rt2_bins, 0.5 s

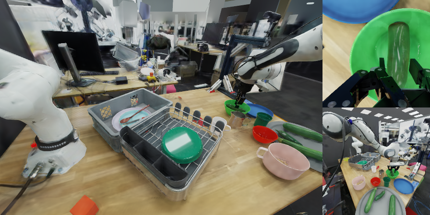R 746 -128 69, 4 0 -100, -77 63 -2, 42. Camera 193 573 520, 80 -25 -55, -28 -96 2

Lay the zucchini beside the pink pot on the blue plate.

0 80 117 144 131 125 116 85
